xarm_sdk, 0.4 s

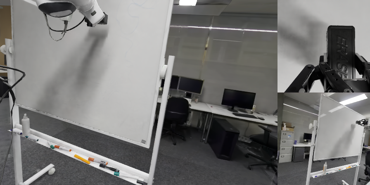R 508 -265 886, 93 36 -3, 2 1 100, 51. Camera -170 -728 685, 95 24 -21, 27 -95 13
arm.set_servo_cartesian([508.5, -264.7, 886.4, 91.5, 0.2, 110.9])
arm.set_gripper_position(494)

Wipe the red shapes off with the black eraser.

arm.set_servo_cartesian([508.4, -265.7, 889.0, 91.4, 0.3, 110.8])
arm.set_gripper_position(102)
